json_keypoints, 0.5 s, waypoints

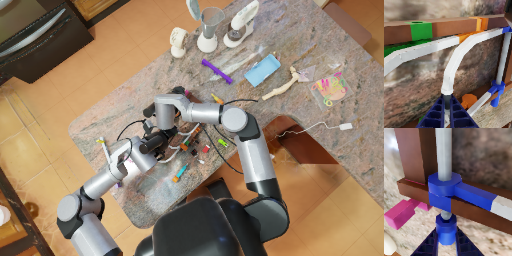R 550 -164 25, 37 -37 -86, -38 78 -50, 19. L 381 -82 54, 25 -50 -83, 36 -74 56, 8. Camera 223 -84 960, 15 -7 -99, -43 -90 0
{"right": {"points": [506.0, -119.9, 127.9, 557.3, -179.5, 35.1, 542.3, -148.7, 15.5]}, "left": {"points": [351.2, -21.8, 153.4, 386.3, -92.6, 62.0, 376.4, -71.9, 46.4]}}

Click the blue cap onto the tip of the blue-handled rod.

{"right": {"points": [501.5, -121.8, 128.5, 549.0, -173.8, 30.8, 541.4, -158.2, 20.8]}, "left": {"points": [348.9, -19.7, 147.7, 381.5, -86.0, 52.6, 374.2, -70.9, 41.7]}}
